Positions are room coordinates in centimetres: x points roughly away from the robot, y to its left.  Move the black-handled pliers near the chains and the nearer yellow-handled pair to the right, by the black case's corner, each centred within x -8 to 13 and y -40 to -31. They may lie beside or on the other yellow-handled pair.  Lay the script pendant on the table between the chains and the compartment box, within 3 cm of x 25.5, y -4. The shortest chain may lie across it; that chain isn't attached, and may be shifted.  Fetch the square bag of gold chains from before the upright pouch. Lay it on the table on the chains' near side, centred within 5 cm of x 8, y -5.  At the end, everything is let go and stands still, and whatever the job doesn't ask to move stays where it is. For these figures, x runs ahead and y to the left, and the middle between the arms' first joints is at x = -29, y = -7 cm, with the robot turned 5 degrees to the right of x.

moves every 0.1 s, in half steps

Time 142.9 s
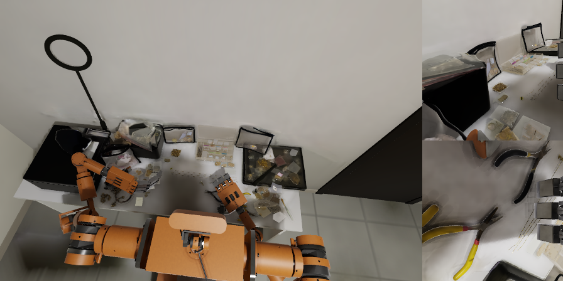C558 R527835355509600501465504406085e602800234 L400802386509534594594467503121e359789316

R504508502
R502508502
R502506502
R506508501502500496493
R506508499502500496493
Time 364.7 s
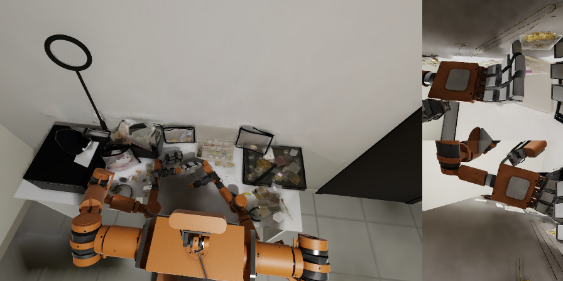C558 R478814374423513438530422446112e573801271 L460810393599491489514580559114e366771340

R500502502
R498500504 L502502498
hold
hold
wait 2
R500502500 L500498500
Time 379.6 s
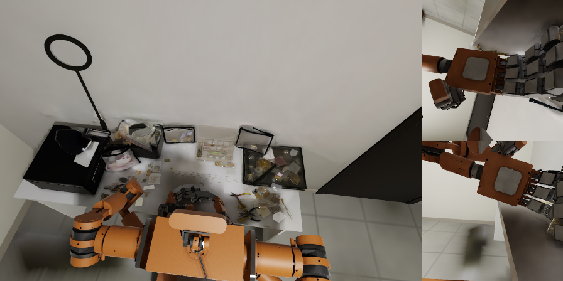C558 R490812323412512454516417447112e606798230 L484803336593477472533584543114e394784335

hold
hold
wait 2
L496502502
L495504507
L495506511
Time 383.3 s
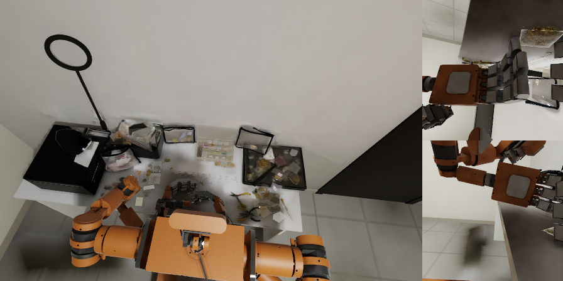C558 R490812323412512454516417447112e606798230 L478809345595490469526581553114e390780340

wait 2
R502498496 L498494502
R503492494 L498488504
R505484493 L498480504500500500495
R505478491 L496474504500500500495
R503470494 L496466504502500500468
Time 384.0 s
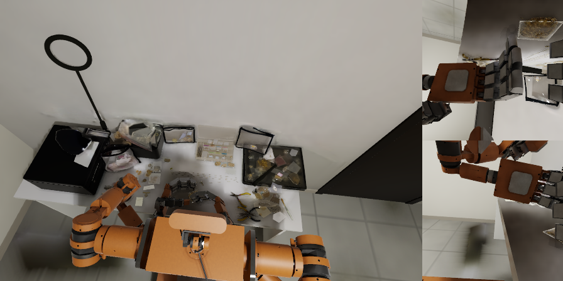C558 R491809322412514454514416447113e606797228 L478804345595491469526580554089e390778342

R502466496 L498462504502500500466
R500464498 L498468502500500500507
R500466498e486490479 L498474502
R500480500e488492483 L500486502
R500492500
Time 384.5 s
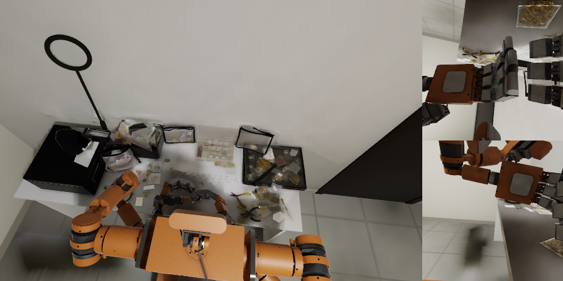C558 R492802321412514454515417447113e605796224 L477798346594491469526580554075e390775344

hold
hold
hold
R504500504502500498500e498500498
R516502519509502491500e498498498
R536506537516502482500e498498498
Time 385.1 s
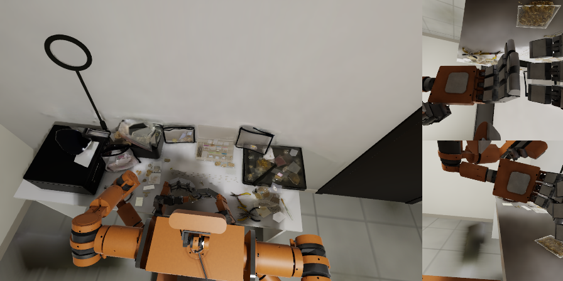C558 R494803324413520455510418443113e604795224 L477798346594491469526580554075e390775344

R556508553525502473500e500498498
R575510567531504467500e502498500
R596516575536504456500e502496500
R616518577537504448500e504496498
R636522579538506442500e506496499
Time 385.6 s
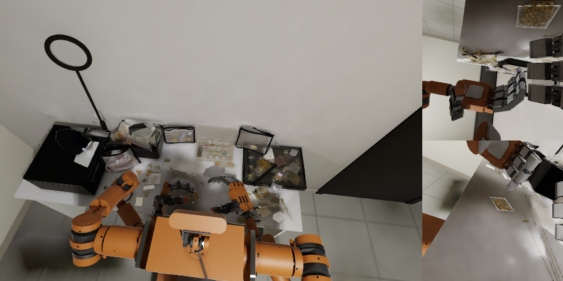C558 R519806343429564472479442421113e605795224 L477798346594491469526580554075e390775344

R652522577538506436500e506496499
R666520568537506432500e508496501
R675518561535506428500e510496501
R678510551529506431500e514496503
R673504537525506433500e514496501
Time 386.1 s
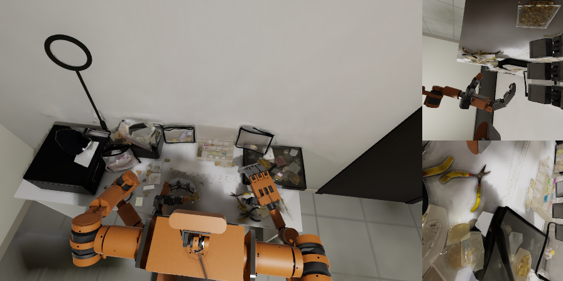C558 R564811360483599502453494412112e607794224 L477798346594491469526580554075e390775344

R663500526522506436500e512494499
R642496514517504444500e512496499
R619494508512504455500e510496501
R587492501507502467500e508496499
R548496499504500481500e506498499
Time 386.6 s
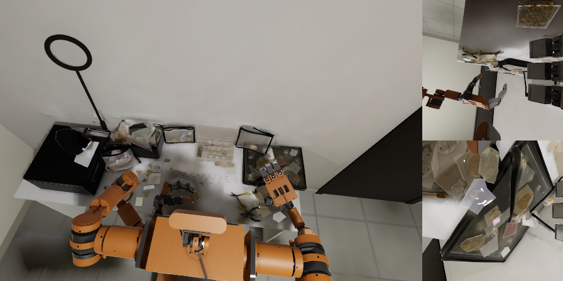C558 R595809363526596514454525415112e610793224 L477798346594491469526580554075e390775344

R518498500501500492500e502500500
hold
hold
hold
hold
L502500500e498500500
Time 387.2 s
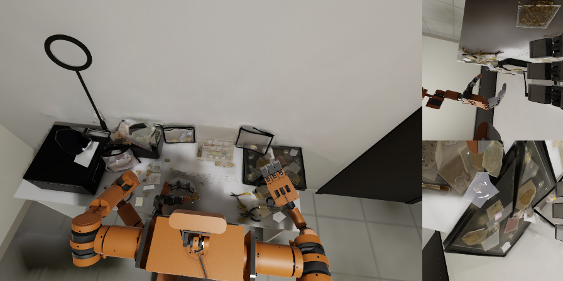C558 R597809363528595514454526415112e610792224 L477798346595491469526580554075e389775344

L508498499500504498500e494500499
L516494500502506496500e488500499
L526490501501508494500e483502496
L532486503503512494500e477502494
L537482504505514493500e473500495
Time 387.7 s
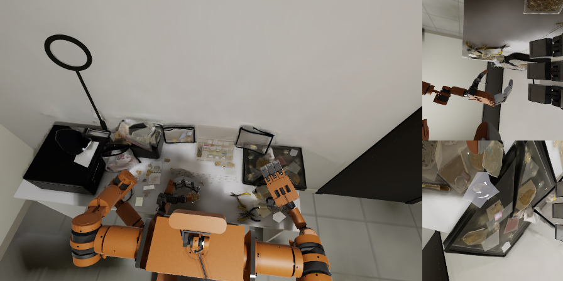C558 R597809363528595514454526415112e610792224 L484795346591487461534578553075e386775344

L541478504507516493500e471502493
L543476504509518493500e467502489
L541474504514520495500e465502489
L539476504518522496500e463500488
L536478502520522500500e461500488
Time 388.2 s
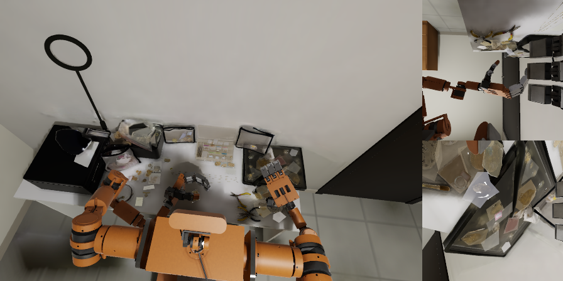C558 R597809363528595514454526415112e610792224 L495789347582489444547570554075e377775341

L534482503522522504500e460498486
L528486503525524508500e458496486
L522496500525524512500e458494486
L514508503528522515500e458494484
L509520505528522519500e460494484
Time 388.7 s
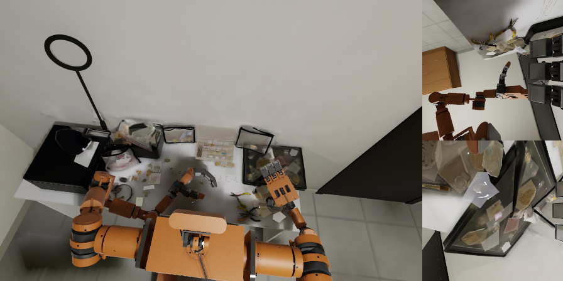C558 R597809363528595514454526415112e610792224 L501788348568512427553561559075e366774337

L501532506528522521500e460492484
L493542509527520525500e462492484
L485550514527518529500e464490485
L478554516525516528500e469490487
L472558517521514528500e473492487
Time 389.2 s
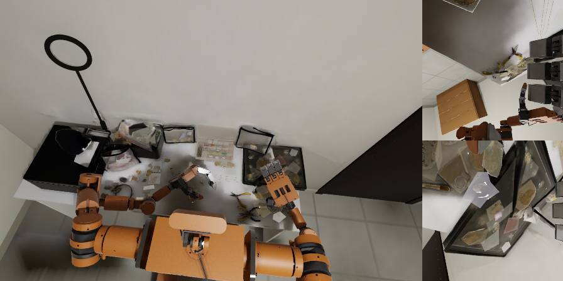C558 R597809363528595514454526415112e610792224 L498800351548544424549559565075e357771333

L470560519519512528500e475492488
L466556521517510526500e477492490
L468548519512506523500e481492492
L470540519510504519500e485494491
L477530514508504515500e489496493
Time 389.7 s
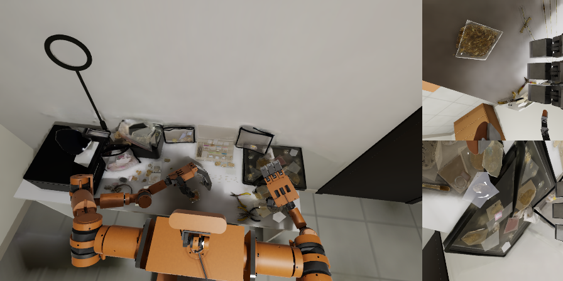C558 R597809363528595514454526415112e610792224 L490812356531561428541560569075e352770331

L487518507505502510500e494498497
L494506503e498498500
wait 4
L500502500
L500504502
L500506502
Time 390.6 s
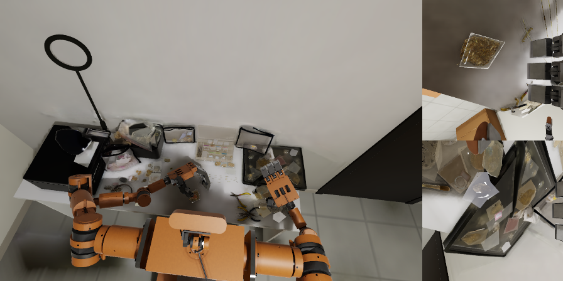C558 R597809363528595514454526415112e610792224 L488814357529564429539560570075e351769331

L500506502
L500504502
L500504502
L500504502
L500504500
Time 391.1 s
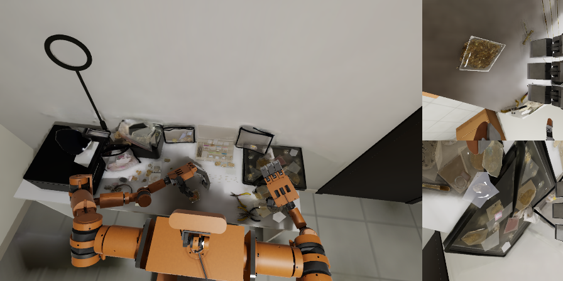C558 R597809363528595514454526415112e610792224 L488816358529564429539560570075e352770331

L500504500
L500506500
L500506500
L500504500
L500504500
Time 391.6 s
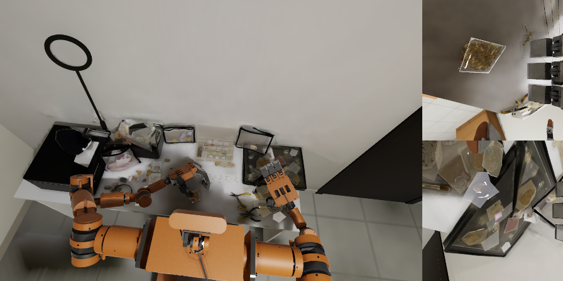C558 R597809363528595514454526415112e610792224 L488817358529564429539560570075e352770331

L500506500
L500504500
L500504500
L500506500
L500506500
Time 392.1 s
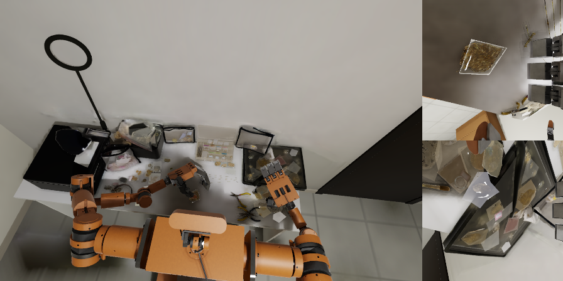C558 R597809363528595514454526415112e610792224 L488818358529564429539560570075e353770331

L500504500
L500504500
L500506500
L500506500
L500504500
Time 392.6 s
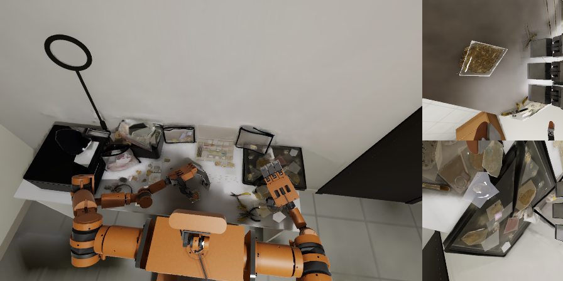C558 R597809363528595514454526415112e610792224 L488819358530564429539560570075e353770331

L500504498
L500506498
L500506500
L500506500
L500500500
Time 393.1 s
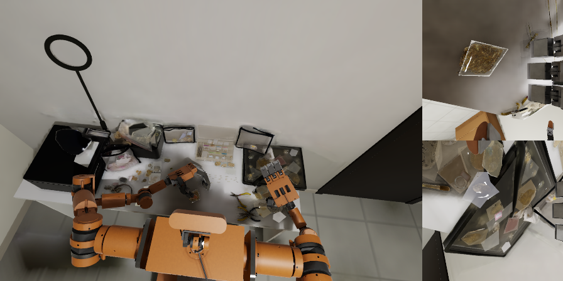C558 R597809363528595514454526415112e610792224 L489819358530563429540560570075e353771331

L500500500
hold
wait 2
L500508500
L500516500
L493512493
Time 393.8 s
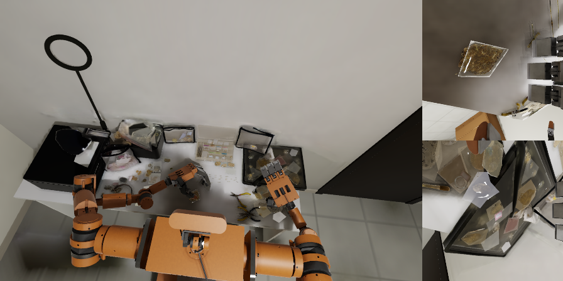C558 R597809363528595514454526415112e610792224 L489820358530563429540559570075e354771331

L489504487500498500500
L489504489
L489502493500496500500
L487502493
L487502493500496500500
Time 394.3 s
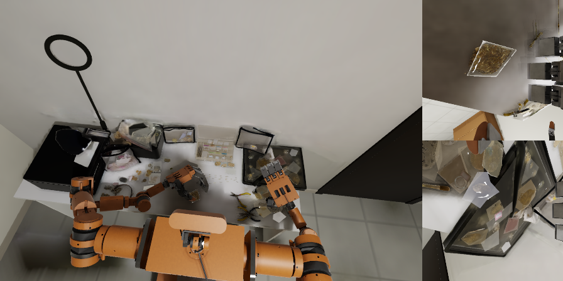C558 R597809363528595514454526415113e610792224 L486821355532563430538559571075e351771328

L488502497500494500500
L490502499
L490502499500496500500
L490502499
L492502499498498502500
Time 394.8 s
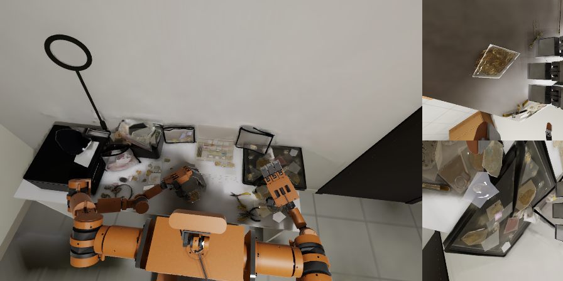C558 R597809363528595514454526415113e610792224 L484821355535563431536559572075e349771326

L492502501500496502500
L492502501
L494504499
L494504499500498500500
L494502499
